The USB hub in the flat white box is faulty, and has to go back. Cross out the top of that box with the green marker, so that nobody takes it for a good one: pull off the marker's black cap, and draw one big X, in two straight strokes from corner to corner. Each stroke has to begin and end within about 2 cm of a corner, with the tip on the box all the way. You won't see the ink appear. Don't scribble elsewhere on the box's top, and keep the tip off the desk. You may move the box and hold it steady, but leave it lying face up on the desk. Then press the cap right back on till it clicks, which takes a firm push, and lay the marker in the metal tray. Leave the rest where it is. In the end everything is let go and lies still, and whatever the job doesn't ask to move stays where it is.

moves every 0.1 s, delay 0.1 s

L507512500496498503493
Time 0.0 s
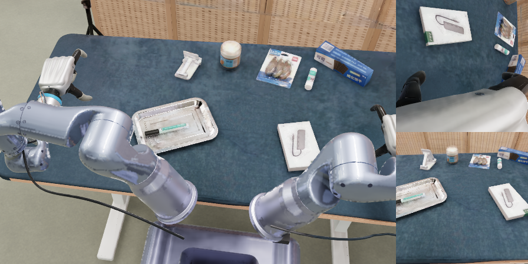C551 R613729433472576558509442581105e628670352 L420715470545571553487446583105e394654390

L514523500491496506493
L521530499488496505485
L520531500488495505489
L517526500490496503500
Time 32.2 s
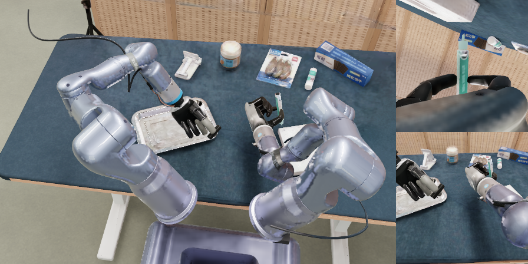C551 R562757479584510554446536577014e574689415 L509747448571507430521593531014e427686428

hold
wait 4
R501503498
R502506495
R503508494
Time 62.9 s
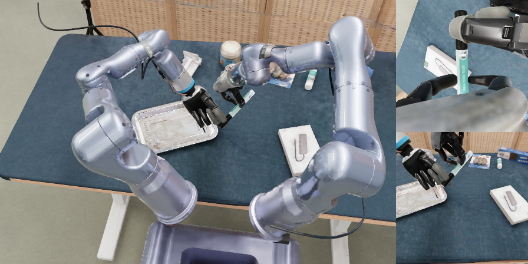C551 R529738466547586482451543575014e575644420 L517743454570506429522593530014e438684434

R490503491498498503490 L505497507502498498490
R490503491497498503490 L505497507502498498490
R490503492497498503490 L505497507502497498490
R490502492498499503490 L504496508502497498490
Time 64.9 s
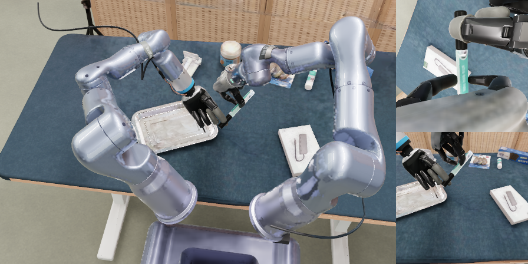C551 R529738466547586482450543575014e575644420 L517743454571506429522593530014e437684434

R490503492498499503490 L504497508
R492502493498499502490 L502498506501498499490
R494501495 L500499503
R494501495 L500499503
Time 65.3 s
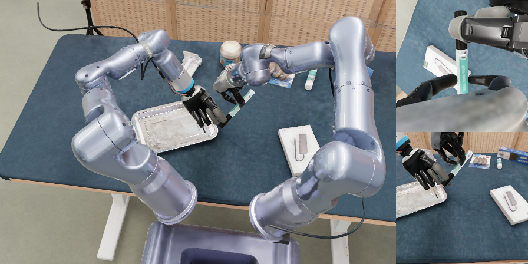C551 R529738466547586482450543575014e575644420 L517743454571506430522593530014e437684434

R496500497500500502490 L498500503501499500490
R498499500 L497502502
R500499500 L496503500
R501498502 L495504499
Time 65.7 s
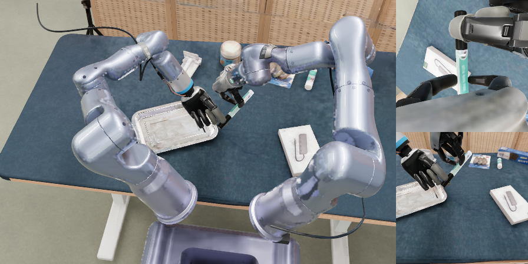C551 R528738465546587482449543575014e575644420 L517743454571506430523593530014e436685433

R502498502 L495503500
R502499502 L496504500
R502499502 L496504500
R502499502 L496504500
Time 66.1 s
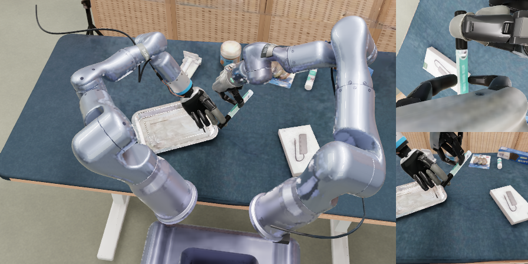C551 R528738465546587481449543574014e576643419 L517743454572505431523592531014e435685433

R502499502 L496504500
R502499502 L496504500
R502499502 L496504500
R502499502 L496503500
R502499502 L496503500
R502499502 L497503501
R502499502 L497503500
R502499502 L497503500
R502499502 L497503500
R502499501 L497503500
R502499501 L497503500
L497503500
L497503500
L497503500
L497503500
R500500500 L498502501
R499501499 L499502502
R499501498 L499502502500501502514
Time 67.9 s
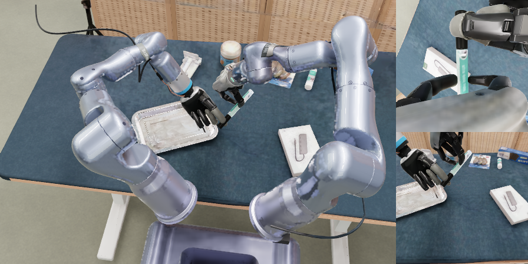C551 R528737466545587481449542575014e576643419 L517743454572506431523592531014e435685433

R498501498 L499502501500501502513
R498501498 L499502500500500501510
R495502496 L502498501
R494502495 L503497502
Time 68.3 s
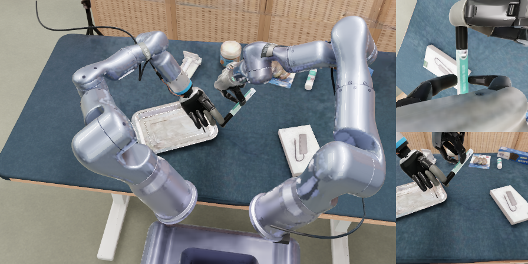C551 R529737467546587482451542576014e576644419 L515744454571508430521593531017e436685433

R494502495 L503497502
R495502495 L503497502500499499523
R497502496 L502498501500500499523
R498501498 L502499500500500500513
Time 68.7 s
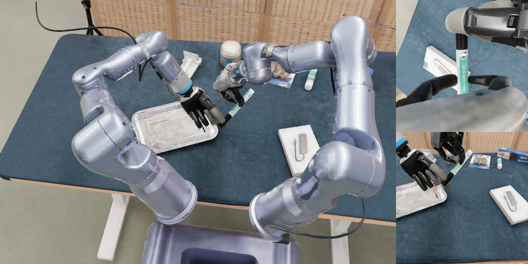C551 R528737466546587482450543575014e575644419 L516744454571507430521593531031e436685433

hold
hold
hold
hold
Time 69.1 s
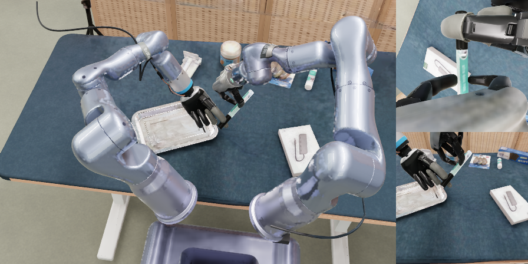C551 R528738465546587482449543575014e575644419 L516744454571507430521593531036e436684433

L491500509500500500511
L483499517500500500511
L476496521502498501515
L473493519505498501511
L467492514510498502509
